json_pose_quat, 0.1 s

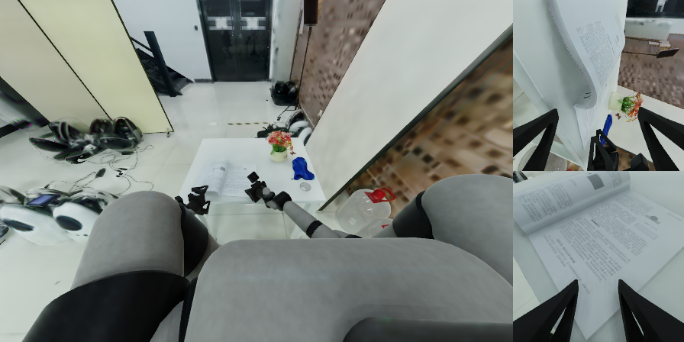R 539 96 31, 59 63 -51, 73 -68 0, 45. L 482 305 62, 89 -28 -36, 36 -3 93, 89. Base. Camera 63 58 661, 70 0 -72, -1 -100 0
{"right": {"position": [0.539, 0.096, 0.031], "rotation": [0.197, -0.796, -0.349, -0.454], "gripper": 0.045}, "left": {"position": [0.482, 0.305, 0.062], "rotation": [0.471, 0.645, 0.512, 0.318], "gripper": 0.089}, "base": [0.000, 0.000, 0.000]}

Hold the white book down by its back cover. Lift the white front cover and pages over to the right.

{"right": {"position": [0.540, 0.096, 0.031], "rotation": [0.197, -0.795, -0.349, -0.455], "gripper": 0.044}, "left": {"position": [0.482, 0.306, 0.062], "rotation": [0.470, 0.644, 0.512, 0.319]}, "base": [0.000, 0.000, -0.001]}
